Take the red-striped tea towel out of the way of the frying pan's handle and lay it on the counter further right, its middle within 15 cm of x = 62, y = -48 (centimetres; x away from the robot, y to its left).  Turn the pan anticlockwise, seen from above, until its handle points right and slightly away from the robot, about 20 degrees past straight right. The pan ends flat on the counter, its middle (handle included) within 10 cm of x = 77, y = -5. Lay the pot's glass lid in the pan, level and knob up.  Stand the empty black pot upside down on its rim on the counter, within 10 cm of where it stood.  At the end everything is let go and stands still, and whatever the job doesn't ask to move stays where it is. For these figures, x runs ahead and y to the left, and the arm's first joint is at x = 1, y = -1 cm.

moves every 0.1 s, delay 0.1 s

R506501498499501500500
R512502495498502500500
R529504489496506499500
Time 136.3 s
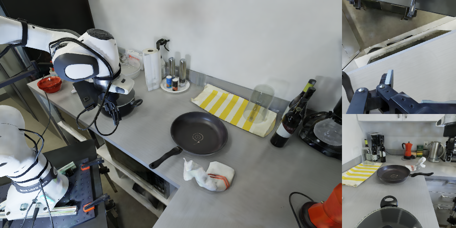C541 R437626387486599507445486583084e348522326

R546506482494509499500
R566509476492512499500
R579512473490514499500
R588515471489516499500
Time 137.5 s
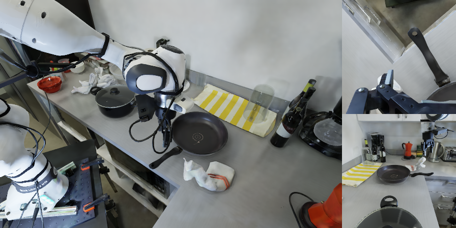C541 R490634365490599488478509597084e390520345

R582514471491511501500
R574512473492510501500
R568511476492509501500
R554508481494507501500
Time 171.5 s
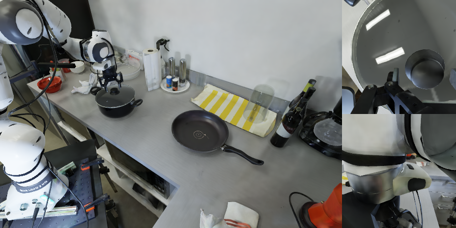C541 R409655482500600498588501547070e383531383

R502503500503498499500
R502502500503498499500
R502502500503498499460
R502502500503498499460
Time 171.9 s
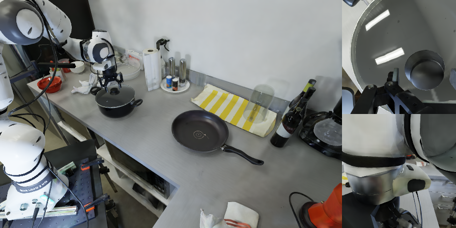C541 R409655482500600498588501547069e383531383

R502502499502498499460
R501501498501498499460
R501499498500498500460
R501499497500499500460
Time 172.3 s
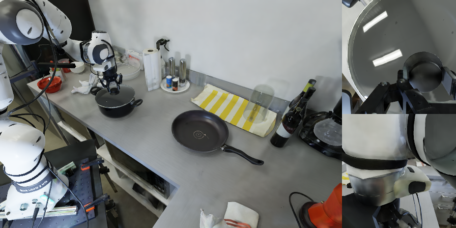C541 R409656483501600500588499548046e383531383

R501499497500499500460
R501499498500499500460
R501499498
R501499498
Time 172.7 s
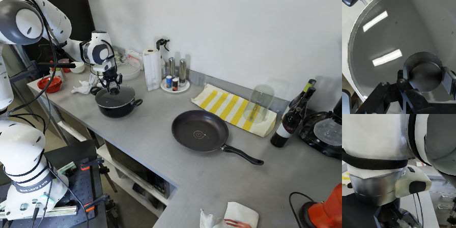C541 R409656482501600500587499549046e383531383

hold
hold
hold
hold
hold
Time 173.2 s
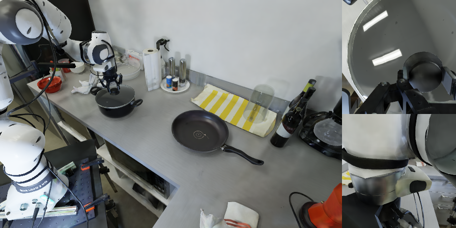C541 R409656482501600500587499549046e383531383

hold
R500495499
R500492499
R500482499
R500471500
R505462497500501500490
R510456496500502500490
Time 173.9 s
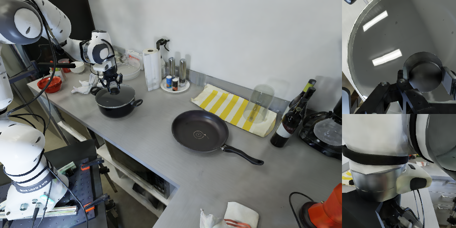C541 R410654481501600500587499549046e383530381

R524460490500504500490
R537467484500505500490
R552478478500507500490
R562486472499508501490
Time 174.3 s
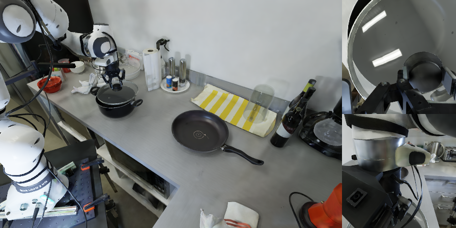C541 R418646478502600501589498545046e384527376

R566491470499509501490
R566493470500509501490
R564493472500509502490
R563492475501509502490
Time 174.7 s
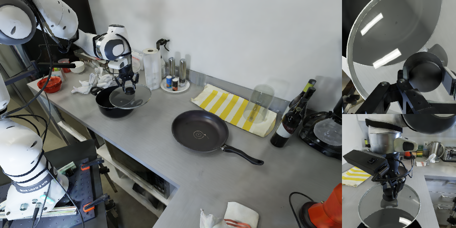C541 R440646467503600499593498537046e388527373

R563493477501509502490
R564493480501509502490
R566494483502509502490
R568495485502509502490
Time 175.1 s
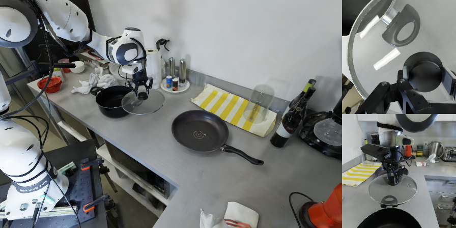C541 R458645456503600499596497529046e392527371

R570497486501509502490
R572498486501509502490
R572498487501509503490
R573499488501509503490
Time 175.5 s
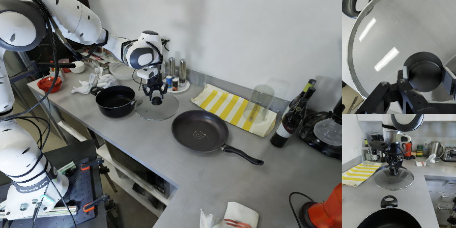C541 R481646444503600499598497518046e399529372

R571502490501508502490
R569505492501507502490
R564511494501506502490
R561515496501505502490
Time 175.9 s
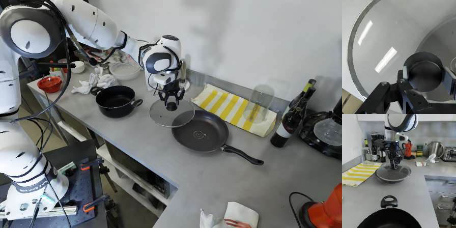C541 R501648434503600499600497509046e408535374

R560518496501505502490
R559520497501504502490
R559520497501504501490
R560520497501503501490
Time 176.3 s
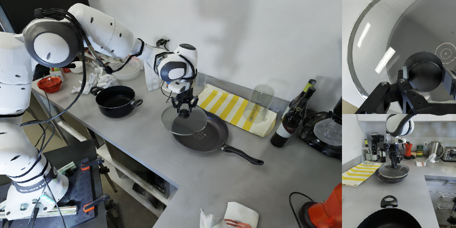C541 R517654426502600499600498503046e417543377

R555518499501503501490
R551516501
R541511506501501501490
R531507511
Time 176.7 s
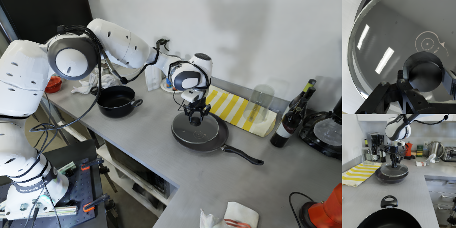C541 R531661419502600498600498499046e426552377

R520502516
R511498520
R506495520
R504494519
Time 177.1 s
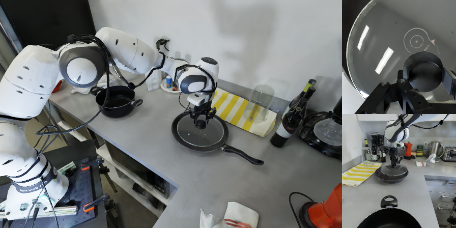C541 R537664418502600498600498498046e431558378

R503494518
R502494518
R504494516
R505494513
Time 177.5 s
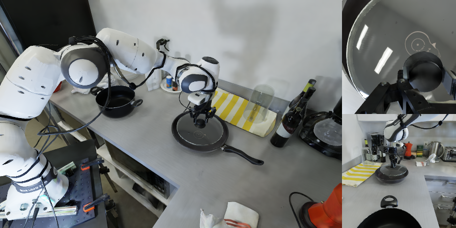C541 R536663420500600499600500498046e431559378

R505494508
R504495503
R502497500
R501499498
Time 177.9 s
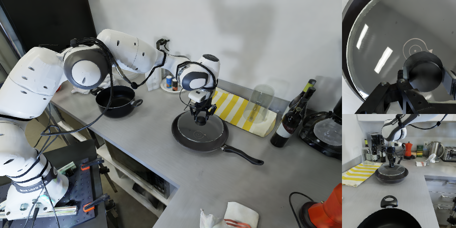C541 R537662423501600500600499499046e431561380

R500500497
R499501498
hold
hold
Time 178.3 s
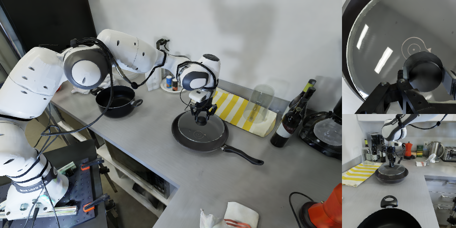C541 R538662423501600499600499499046e431561380

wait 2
R498503500
R498507499
R499516499
R499524499
R500530499
R502534500
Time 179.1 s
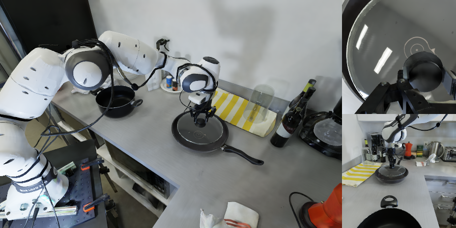C541 R537666422500600499600500499046e432562380

R504534501
R504532502
R504525503
R504520504
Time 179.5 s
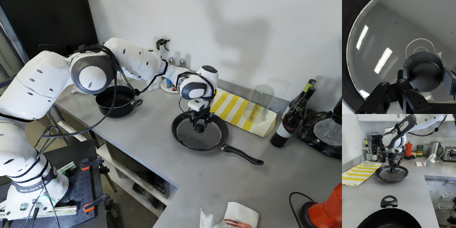C541 R536675421499600498600501499046e433566381

R504513504
R505508504502501498490
R505504504502501498490
R505503503
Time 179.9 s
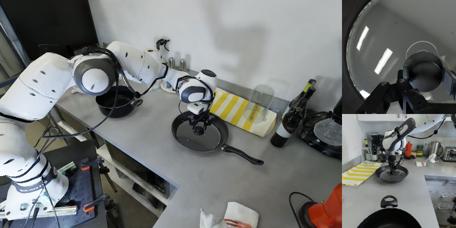C541 R536679421500600498600500499046e434568382

R505503503
R505503503
R505503503502501498520
R504502503502501499520
R503502502502501499520
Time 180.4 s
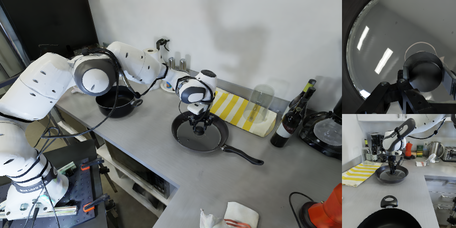C541 R537680422501600498600499499050e434568382

R501502501501500500513
R498504500
R497504500
R497503499
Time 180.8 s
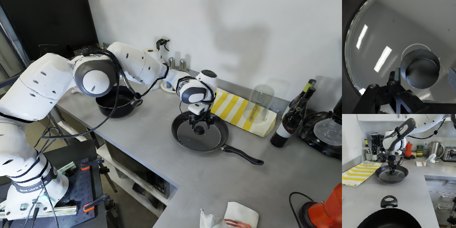C541 R538679422501600500600499498066e435568381

R498503499
R498503498
R498502498
R499502498
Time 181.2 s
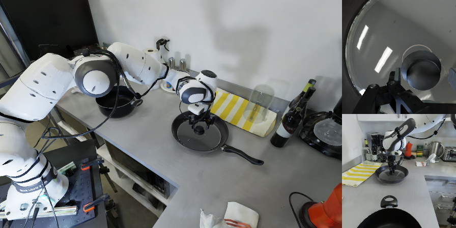C541 R538680423501600500600499499066e435569381

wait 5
R500495499
R500490499
R500477499
R500465499
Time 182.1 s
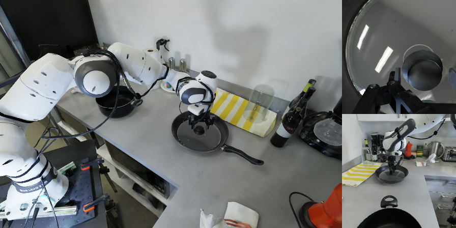C541 R537680422501600500600499499066e435568381

R496451500499500501500
R491443500499501503500
R478446504499502507500
R467452508500504510500
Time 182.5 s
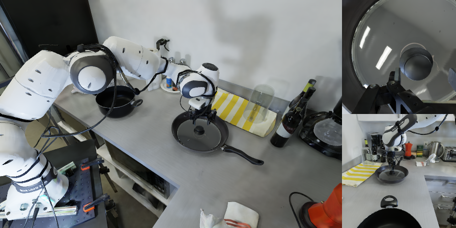C541 R538669424501600501600499499066e433564380

R452466515501506514495
R441477522502508518495
R431486527503509521494
R427489529503510522500
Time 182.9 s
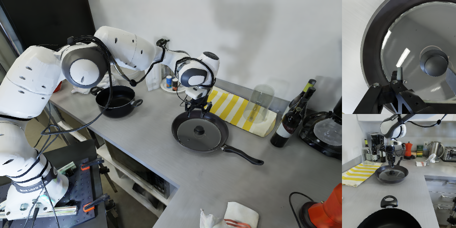C541 R527660428490599503599511496061e430559379

R426489529504511523500
R425487528504511523500
R425486527504511523500
R425485527504511523500
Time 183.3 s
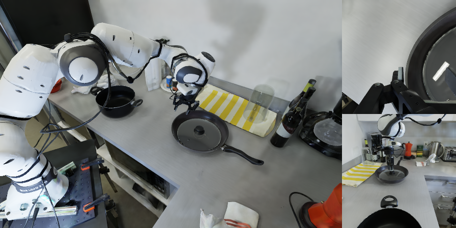C541 R508659438470595509594531489058e428557380

R425484527504511524494
R425484527504511524494
R426483527503511524493
R426483526503510524500
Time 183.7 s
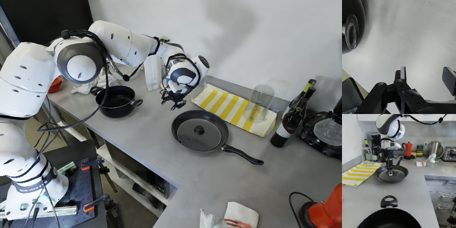C541 R491658446453587516586549484052e427555380

R429485525503510524500
R432487524504511525500
R443490519504511525500
R453493514504511525500
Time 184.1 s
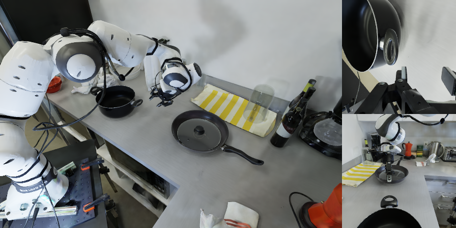C541 R469657457436572526569569480050e426553380

R468495507503509521500
R480497504502508518500
R489497503501505513500
R494495503500504509500
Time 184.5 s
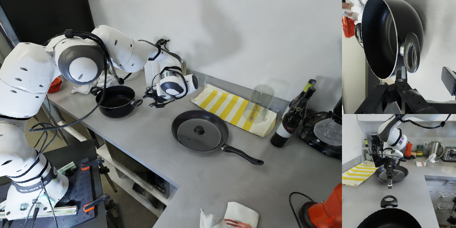C541 R461657459427560533556580478050e427554379

R496493503500502506500
R497491504499502505500
R496491504499501505500
R497491503499501505500
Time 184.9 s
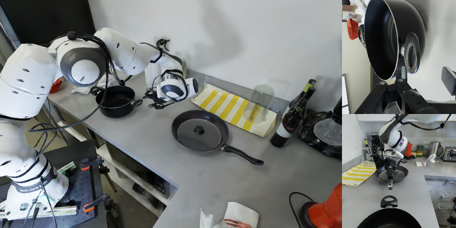C541 R460658459425557535552582478050e428555379

R499492502500501503500
R501495502
R501498501
hold
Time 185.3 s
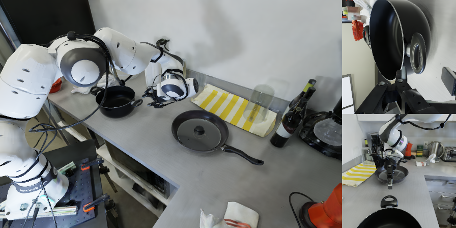C541 R459656460424554535549584477050e428555379

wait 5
R498503502
R495505503
R489511507500499500500
R483516510500498500500
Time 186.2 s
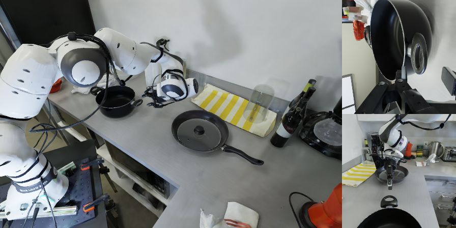C541 R458656460423554535548584477050e428556379

R478521513
R475524514
R476524513
R477522511500499497500
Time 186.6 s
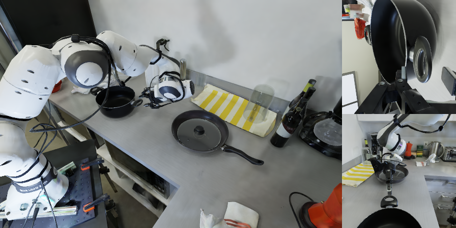C541 R452660464421552534547586478050e428558381

R481518508500500496500
R484515505501500496500
R489512503501500496500
R492510501501500496500
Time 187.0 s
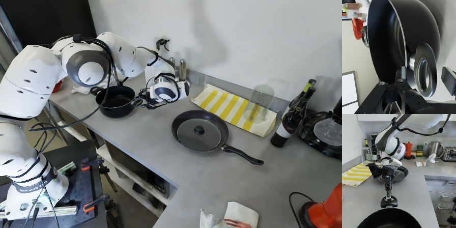C541 R447664467421552533546586477050e427558383

R495508500501500496500
R497506499501500496500
R498506499502500496500
R498506499502500496500
R498506499502500496460
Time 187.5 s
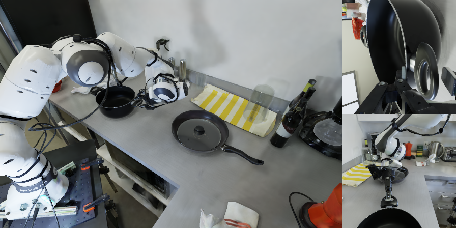C541 R446665467421552533546586477050e427558384

R497504499501500496460
R497501498501500497460
R498498498500500498463
R500501496499500498473
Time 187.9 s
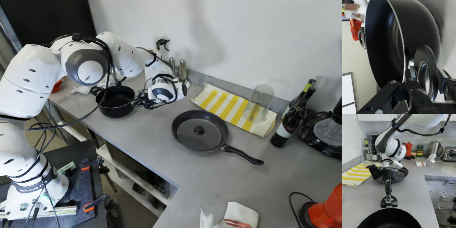C541 R445666468422553534548585479026e426558384

R501504496499500498476
R501504496499500498476
R501504497499500498476
R502503497
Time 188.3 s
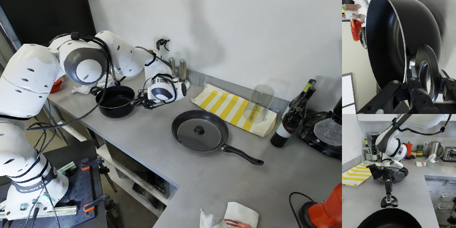C541 R445666467422553534548585479024e426557383

R502503498
R502504498
R502504498
R502504498
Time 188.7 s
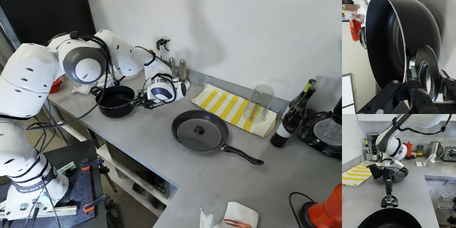C541 R445666467423553534549585478024e425556383

R502503498
R502502499
R501502499
R501502499
R501502499
R501502499
R501502499
R502498501499498499490
R503493504499496499490
R504481513498492497490
R505469521498488496490
R504455531496483492490
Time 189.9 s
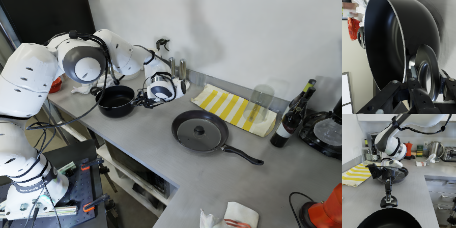C541 R445665469423555532552583480025e424556385

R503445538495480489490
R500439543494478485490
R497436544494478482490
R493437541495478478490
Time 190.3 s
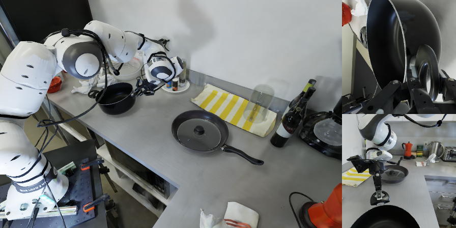C541 R445653479429569515568572489022e419556390

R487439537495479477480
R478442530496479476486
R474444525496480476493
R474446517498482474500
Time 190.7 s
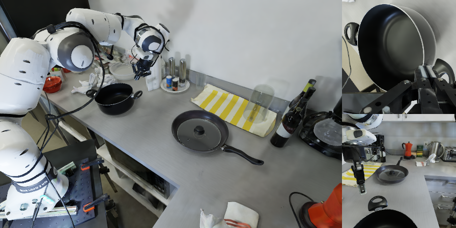C541 R442638492452588500587548508001e410554395

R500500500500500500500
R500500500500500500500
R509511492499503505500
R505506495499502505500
